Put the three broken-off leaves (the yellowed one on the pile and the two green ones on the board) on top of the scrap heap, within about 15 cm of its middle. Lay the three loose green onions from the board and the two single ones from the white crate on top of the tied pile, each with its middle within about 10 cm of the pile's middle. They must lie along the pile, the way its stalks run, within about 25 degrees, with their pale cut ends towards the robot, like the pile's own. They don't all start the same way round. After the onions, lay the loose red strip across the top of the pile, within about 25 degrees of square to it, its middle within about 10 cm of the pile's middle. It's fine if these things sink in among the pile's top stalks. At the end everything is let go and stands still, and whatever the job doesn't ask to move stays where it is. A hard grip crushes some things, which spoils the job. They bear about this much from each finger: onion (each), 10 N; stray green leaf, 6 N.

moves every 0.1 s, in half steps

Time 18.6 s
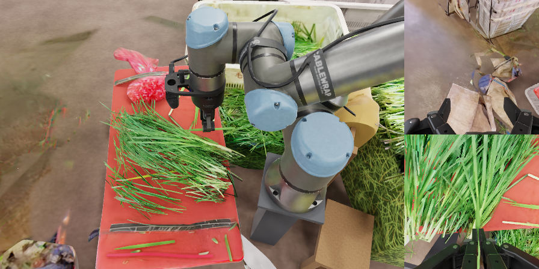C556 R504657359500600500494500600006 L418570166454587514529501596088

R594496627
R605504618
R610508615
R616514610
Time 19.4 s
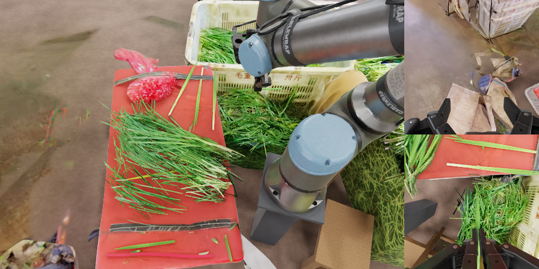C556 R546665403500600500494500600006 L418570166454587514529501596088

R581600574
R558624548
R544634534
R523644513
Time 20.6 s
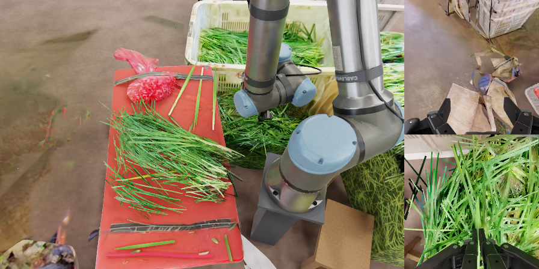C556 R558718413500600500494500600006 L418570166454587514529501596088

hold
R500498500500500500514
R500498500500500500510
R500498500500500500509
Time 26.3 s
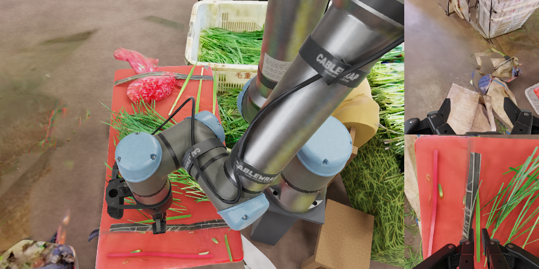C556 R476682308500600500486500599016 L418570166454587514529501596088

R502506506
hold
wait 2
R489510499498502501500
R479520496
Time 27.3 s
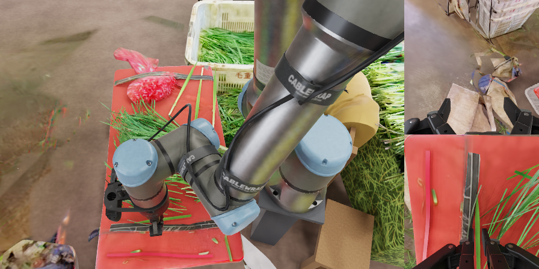C556 R474687308500600500488500599016 L418570166454587514529501596088

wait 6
R500502500
R500502500
R500504500
hold
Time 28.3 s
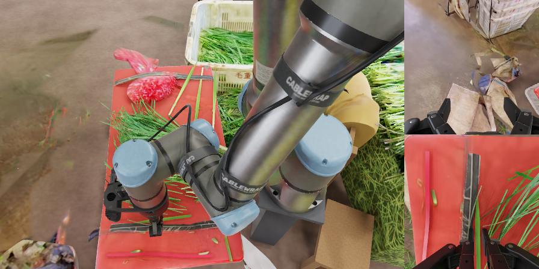C556 R473688308500600500488500599016 L418570166454587514529501596088

hold
R500502500
R500504500
R500504500
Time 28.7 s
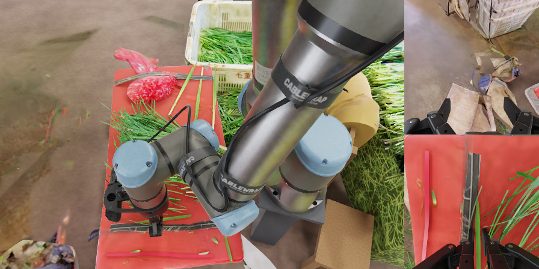C556 R473688308500600500488500599016 L418570166454587514529501596088

hold
R501502502
R501504502
R500504500
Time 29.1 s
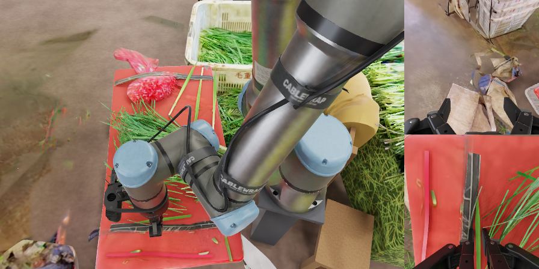C556 R473688308500600500488500599016 L418570166454587514529501596088

R500500500
R500500500
hold
R500494500
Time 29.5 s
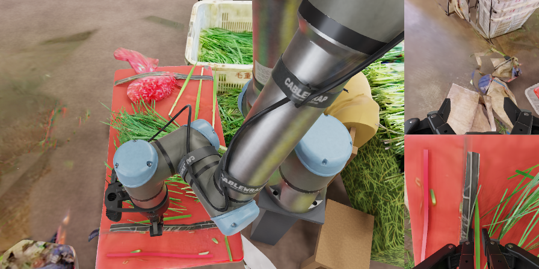C556 R474688308500600500488500599016 L418570166454587514529501596088

R499496498
R499496498
hold
hold
R499500498498500501490
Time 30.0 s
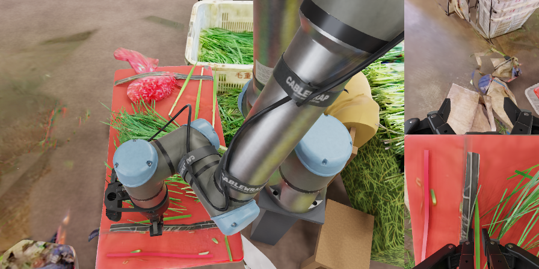C556 R474688308500600500488500599016 L418570166454587514529501596088

R497500500498500501490
R499502498500500500491
hold
hold
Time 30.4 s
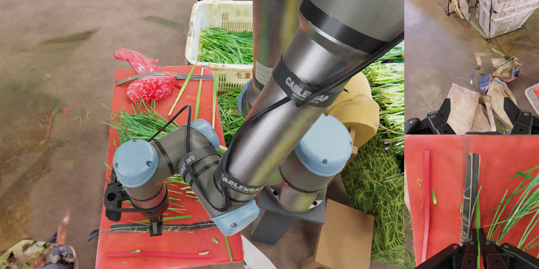C556 R473688308500600500488500599006 L418570166454587514529501596088

hold
hold
R500478500
R498456501
R501422512
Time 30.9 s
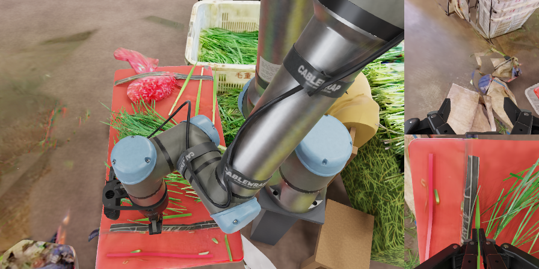C556 R474683308500600500488500599006 L418570166454587514529501596088

R503406523
R506414533
R506434536
R506468523
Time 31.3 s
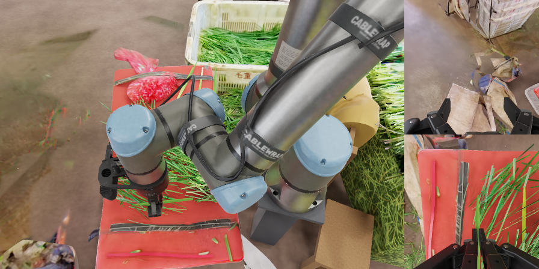C556 R475669314500600500488500599006 L418570166454587514529501596088

R500484510
hold
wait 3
R513492526
R524484550
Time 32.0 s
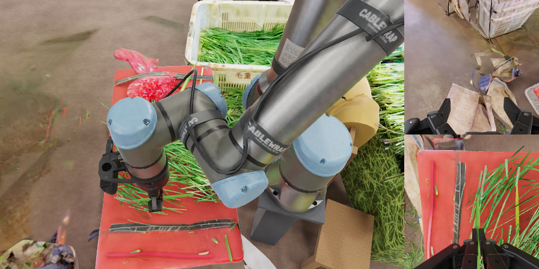C556 R476668317500600500488500599006 L418570166454587514529501596088

R547470593
R559462614
R574460633
R576464633
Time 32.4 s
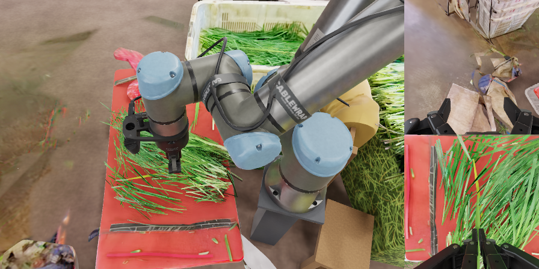C556 R487661338500600500488500599006 L418570166454587514529501596088

R584472633
R588476632
R594484630
R597490627
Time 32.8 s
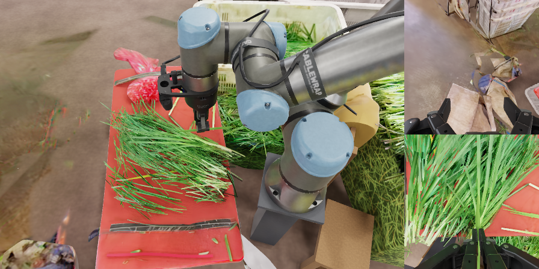C556 R503657362500600500488500599006 L418570166454587514529501596088

R602498624
R605502621
R610506617
R610510615
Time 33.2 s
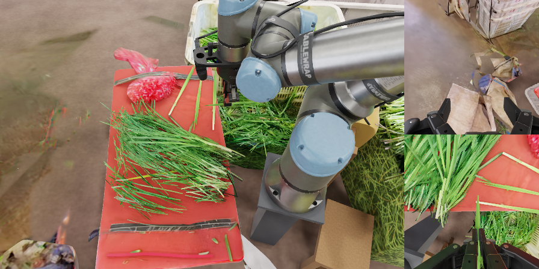C556 R522657384500600500488500599006 L418570166454587514529501596088

R610514615
R610516615
R606532610
R603548605
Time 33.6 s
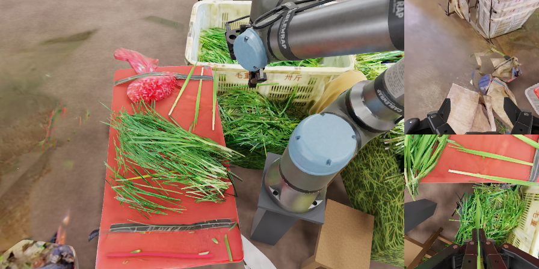C556 R542662405500600500488500599006 L418570166454587514529501596088

R587580589
R576600578
R555626551
R540636535
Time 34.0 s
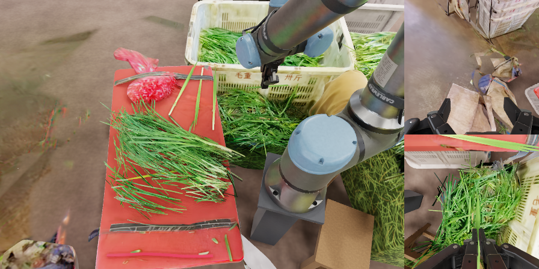C556 R554680418500600500488499599006 L418570166454587514529501596088

R521642514
R512644506
R507636499
R504628499
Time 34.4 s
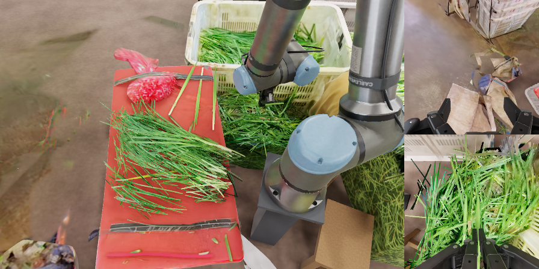C556 R557706420500600500488500599006 L418570166454587514529501596088

R504596499
R502572499
R502534499
R502514499
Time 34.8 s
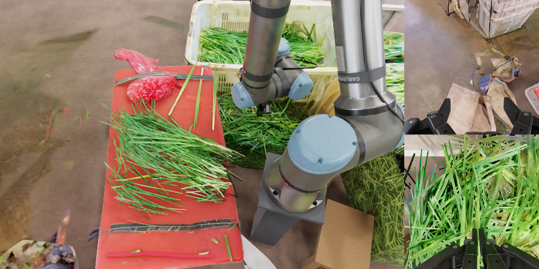C556 R557718420500600500488500599006 L418570166454587514529501596088

hold
hold
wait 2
R500500500500500500519
R500498500500500500519
